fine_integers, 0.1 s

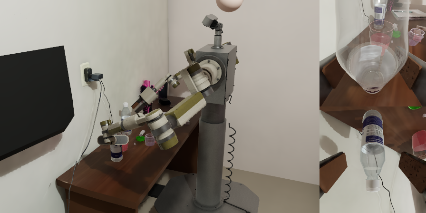R 520 -36 173, 57 48 -67, -64 77 0, 83. L 460 330 123, 38 -81 -44, -91 -42 0, 65. Camera -335 1655 878, 35 -87 -34, -93 -37 0
51953,-3560,17289,-7961,21875,3579,8327,46018,32978,12336,19162,-12253,11944,6535

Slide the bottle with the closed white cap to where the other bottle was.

51953,-3552,17297,-7962,21874,3580,8382,45999,33116,12152,19190,-12214,11872,2996
